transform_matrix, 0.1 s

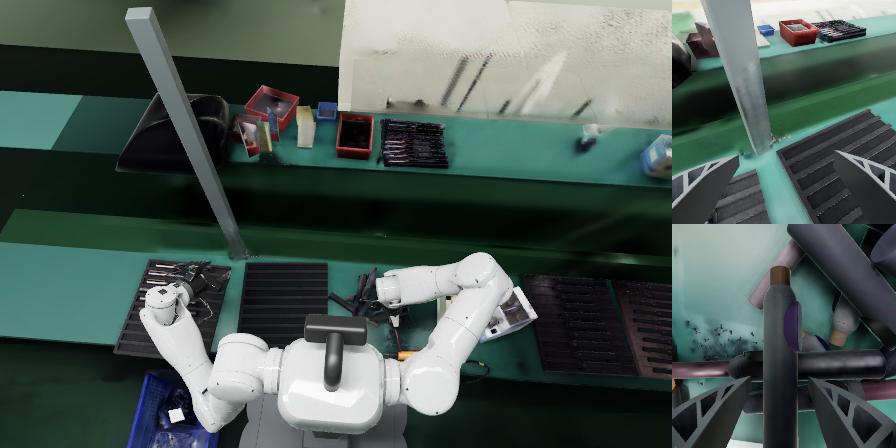R 313 -210 74, 3 -14 -99, 99 17 0, 46. L 363 412 235, 76 -31 -57, -37 -93 1, 90. Camera -154 2 1423, 52 2 -85, 7 -100 2
right matrix: -0.169 0.985 0.028 0.313 0.975 0.172 -0.142 -0.210 -0.145 0.003 -0.989 0.074; gripper: 0.046
left matrix: 0.532 -0.372 0.761 0.363 -0.201 -0.928 -0.314 0.412 0.823 0.014 -0.568 0.235; gripper: 0.090

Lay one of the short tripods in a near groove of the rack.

right matrix: -0.169 0.985 0.028 0.313 0.974 0.172 -0.149 -0.212 -0.151 0.002 -0.989 0.068; gripper: 0.003
